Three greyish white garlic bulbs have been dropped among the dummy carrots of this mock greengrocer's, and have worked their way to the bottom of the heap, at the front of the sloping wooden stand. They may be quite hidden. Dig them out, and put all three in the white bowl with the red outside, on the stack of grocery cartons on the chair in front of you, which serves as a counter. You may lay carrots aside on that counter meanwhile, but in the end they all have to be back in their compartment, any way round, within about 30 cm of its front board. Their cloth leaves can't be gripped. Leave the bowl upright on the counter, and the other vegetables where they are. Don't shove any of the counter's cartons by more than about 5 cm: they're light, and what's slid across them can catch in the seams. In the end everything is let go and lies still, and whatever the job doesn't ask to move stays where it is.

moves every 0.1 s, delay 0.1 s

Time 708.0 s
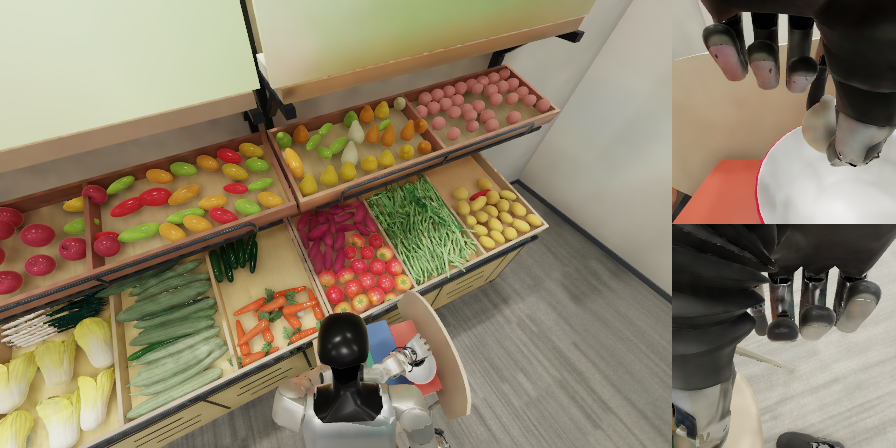C551 R575818257446580526417445497072e556732243 L567760310514599509582483555035e493731290

L500527496
L500521497
L499519496
L500513495498501501515
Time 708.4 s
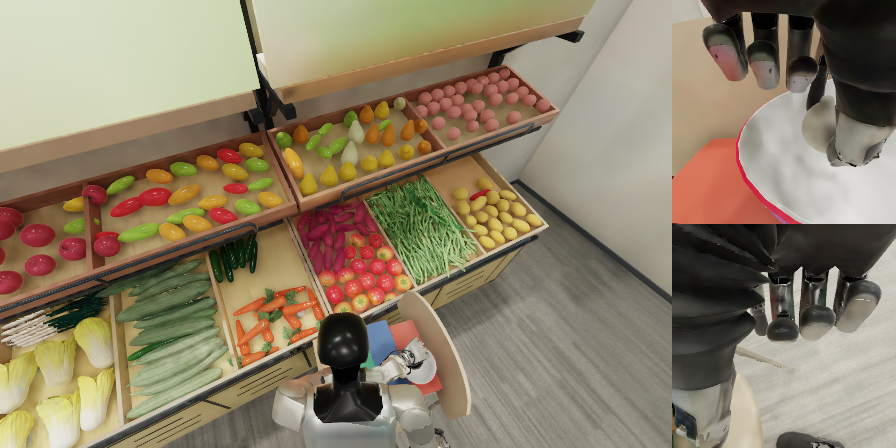C551 R575818257446580526417445497072e556732243 L567768310514599510582483555035e494731287

L500508495498501501515
L500504495498501500512
L499503496
L499503496
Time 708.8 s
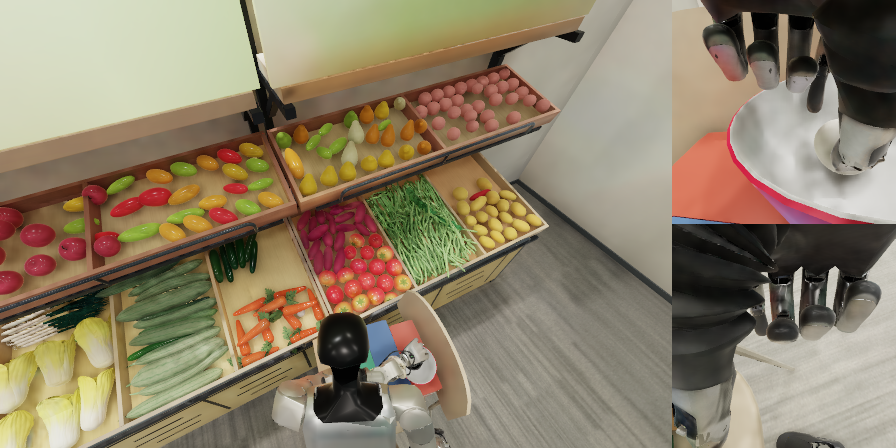C551 R575818257446580526417445497072e556732243 L567770310514599510582483555042e495731286

L499504497
L499504497
L499503498
L499502499
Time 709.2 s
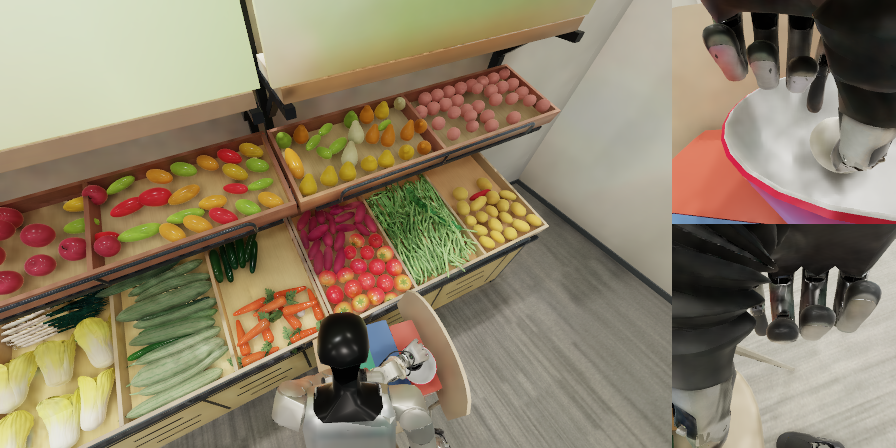C551 R575818257446580526417445497072e556732243 L567771309514599508582484555042e495732286

hold
hold
L499486499
L498473499
L489455504501497501500
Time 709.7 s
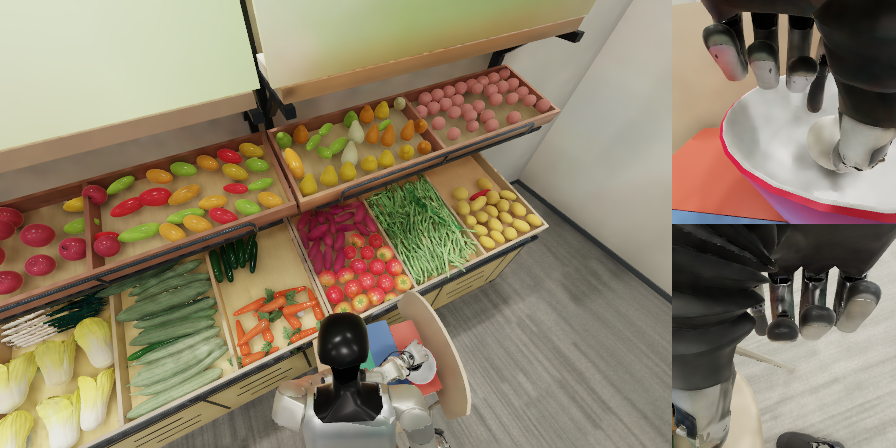C551 R575818257446580526417445497072e556732243 L566769308513599507582485555042e493732287

L481445509501494500500
L462460520500486500500
L448479529499480500500
L438494536498476501500
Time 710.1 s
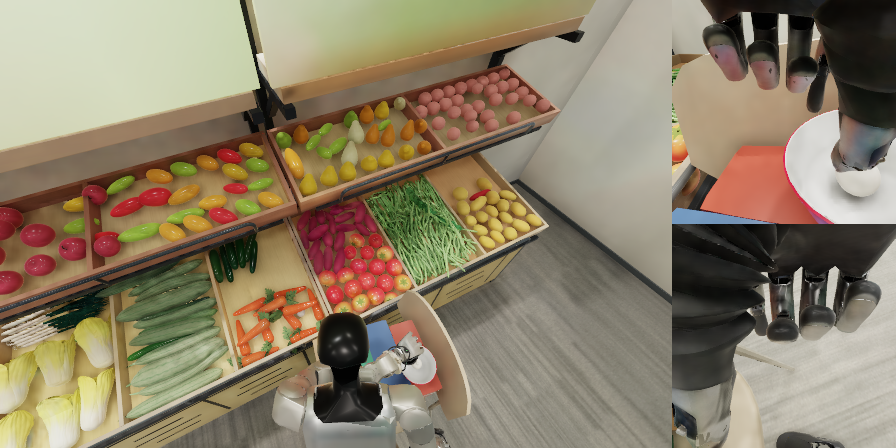C551 R575818257446580526417445497072e556732243 L557757312509599508578488562042e486732292

L438496536499476500500
L437498537499475501500
L437498538500475500500
L437498539500475501500
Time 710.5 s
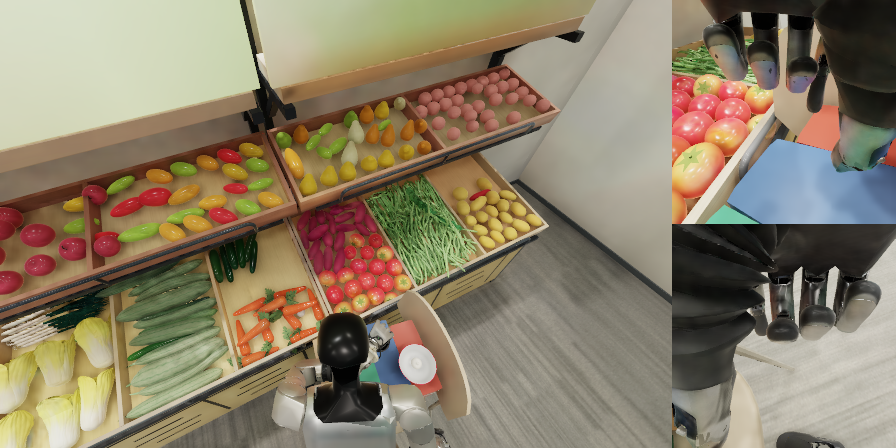C551 R575818257446580526417445497072e556732243 L534758323504600506558493581042e472735293

L436499539500475501500
L436499538500475501500
L435500538499474501500
L434502537498474501505
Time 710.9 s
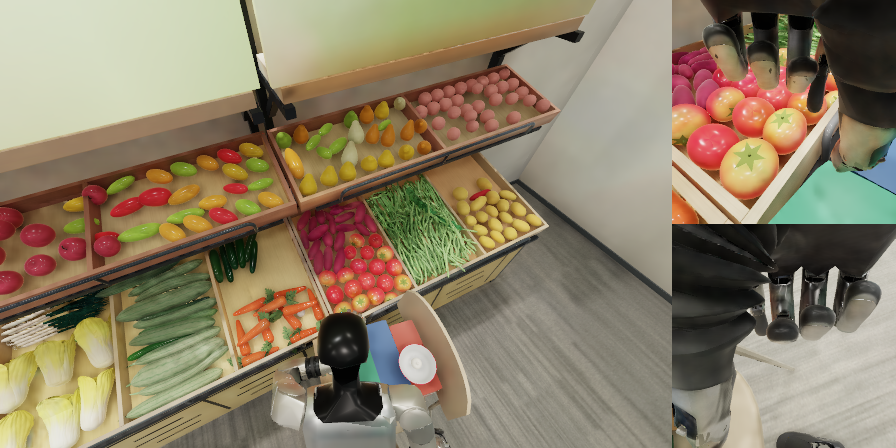C551 R575818257446580526417445497072e556732243 L512760334499600505534496594042e460735291

L433503537499474501505
L431504536499475502506
L431504536499475502500
L429504537499474502505
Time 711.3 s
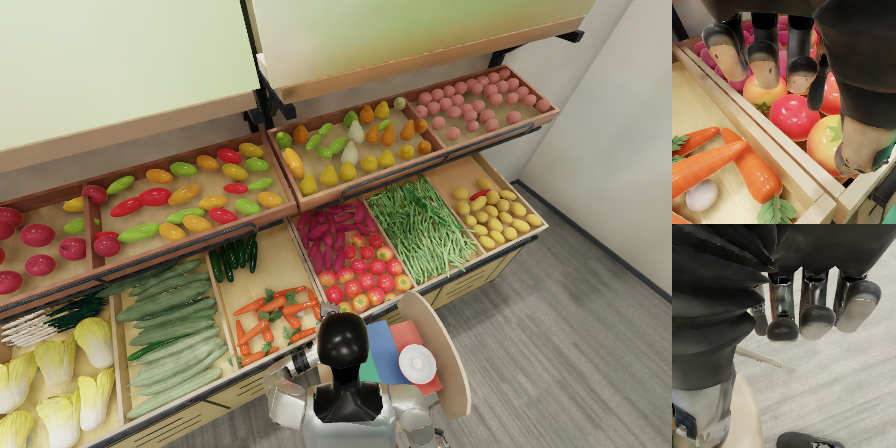C551 R575818257446580526417445497072e556732243 L490762344495600501506499600046e453733290

L429505536499474502500
L430505534499475503500
L434503533499477503500
L444501527500481502505
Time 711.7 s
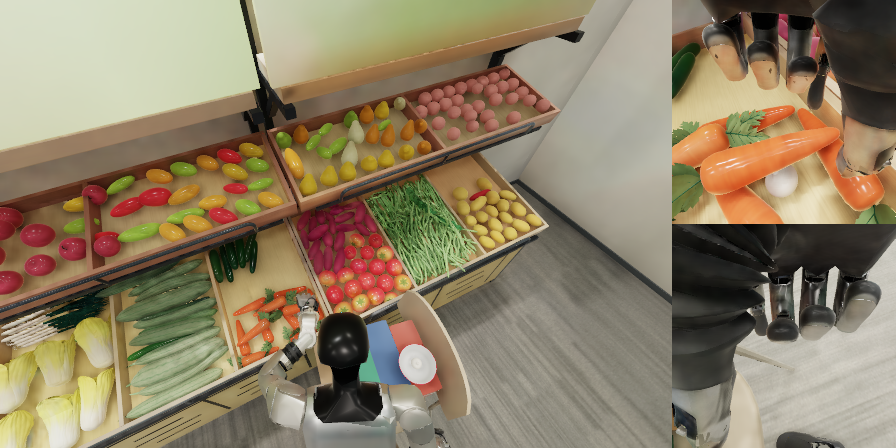C551 R575818257446580526417445497072e556732243 L468766355493600496479502598048e450730292

L455500521500485502505
L471498512501490501500
L483496508501494501500
L491495505502497501500
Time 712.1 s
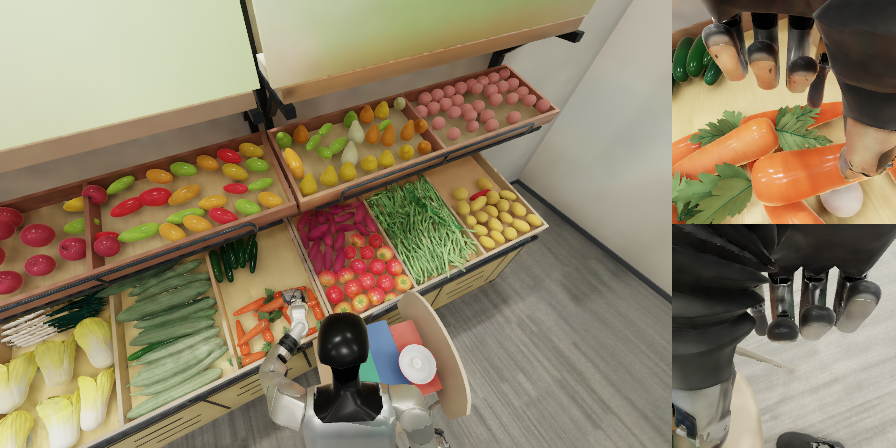C551 R575818257446580526417445497072e556732243 L456768360492599493465504594051e450728294

L493494505
L495493505
L495494504
L495495503
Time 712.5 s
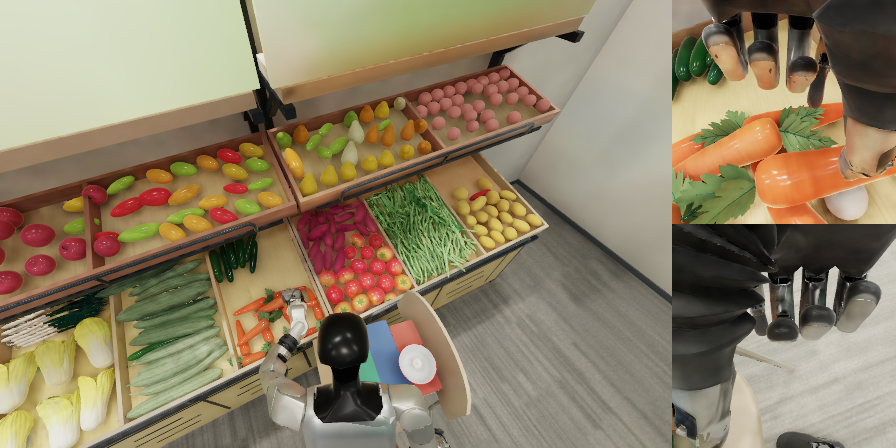C551 R575818257446580526417445497072e556732243 L455767360492599493464503593051e450728295

L496496502
L497497502
L497498501
L498499500
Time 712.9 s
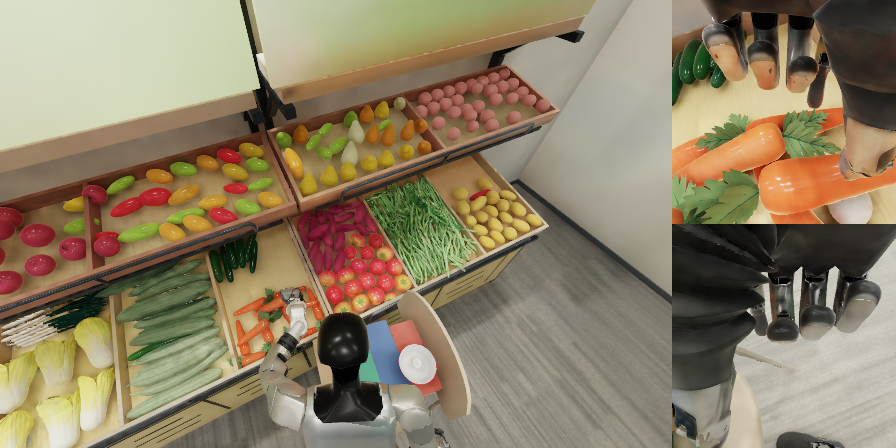C551 R575818257446580526417445497072e556732243 L454766361491599495463502593051e450728295

hold
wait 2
L499513501
L498526501
L498534501
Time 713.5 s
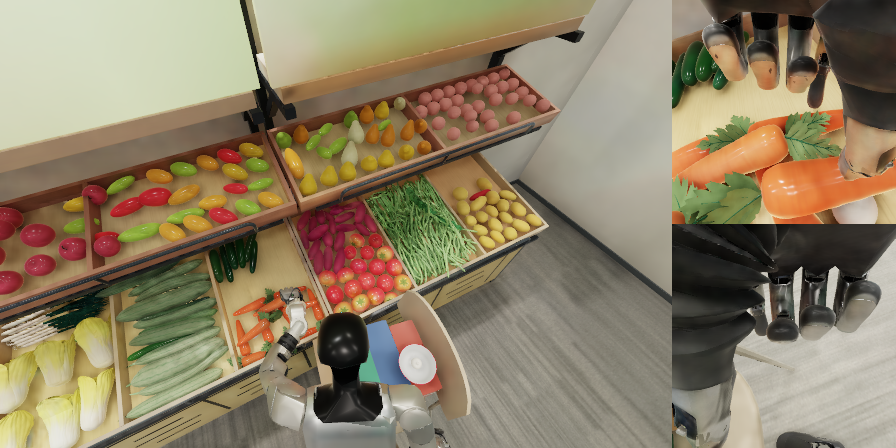C551 R575818257446580526417445497072e556732243 L453768362490599496463500593051e451728295

L500535499
L500531498
L500526498
L501517498
